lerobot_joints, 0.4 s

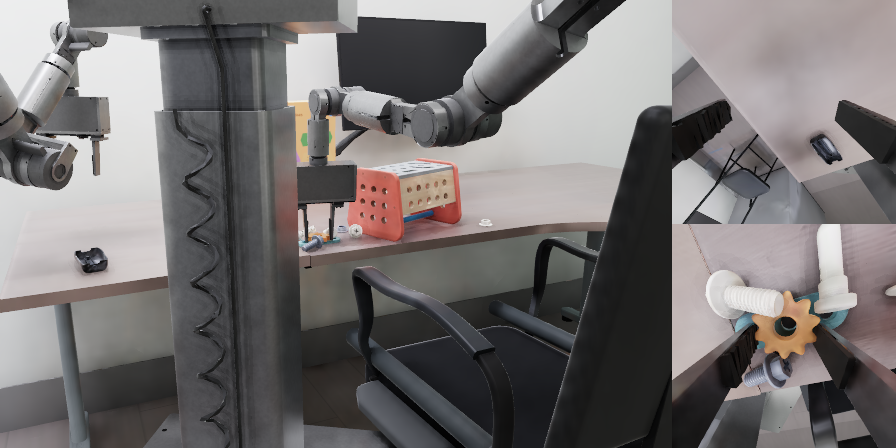R joints 141 -102 -112 -39 2 91 20, 450 -16 23, 8 3 -100, 34 -94 0, 50. L joints 56 72 -87 -105 -13 142 -21, 411 549 170, -2 2 -100, 4 -100 -2, 96. Camera -810 -273 369, 96 16 -24, 17 -99 -1
{"right_j1.pos": 141.4, "right_j2.pos": -102.0, "right_j3.pos": -112.0, "right_j4.pos": -39.1, "right_j5.pos": 2.5, "right_j6.pos": 90.8, "right_j7.pos": 19.8, "right_grip.pos": 52, "left_j1.pos": 55.7, "left_j2.pos": 71.9, "left_j3.pos": -87.1, "left_j4.pos": -105.5, "left_j5.pos": -13.3, "left_j6.pos": 142.1, "left_j7.pos": -21.5, "left_grip.pos": 100}

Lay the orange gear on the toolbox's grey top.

{"right_j1.pos": 141.3, "right_j2.pos": -101.2, "right_j3.pos": -111.5, "right_j4.pos": -45.0, "right_j5.pos": 2.7, "right_j6.pos": 96.4, "right_j7.pos": 19.2, "right_grip.pos": 46, "left_j1.pos": 55.7, "left_j2.pos": 71.9, "left_j3.pos": -87.1, "left_j4.pos": -105.5, "left_j5.pos": -13.3, "left_j6.pos": 142.1, "left_j7.pos": -21.5, "left_grip.pos": 100}
